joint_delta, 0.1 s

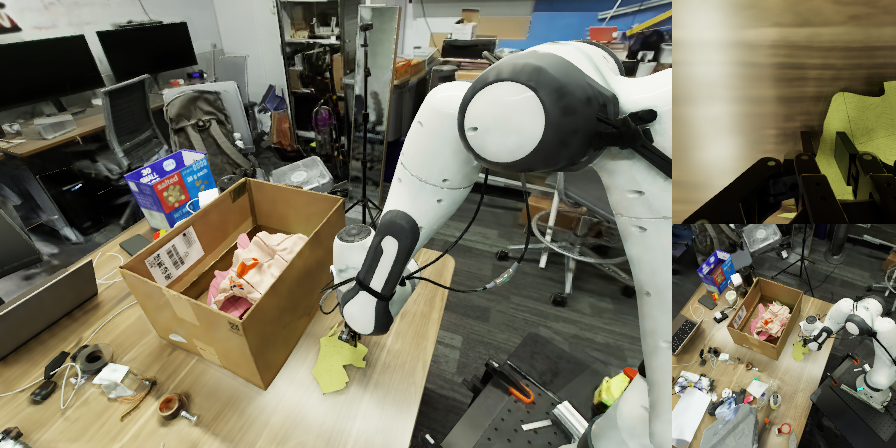R joints 1 34 4 -133 -11 168 -10, 490 62 21, -1 1 -100, -40 92 2, 22. Camera 116 389 760, 64 -49 -60, -64 -77 -5

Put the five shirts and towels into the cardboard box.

R514522486515496520507478
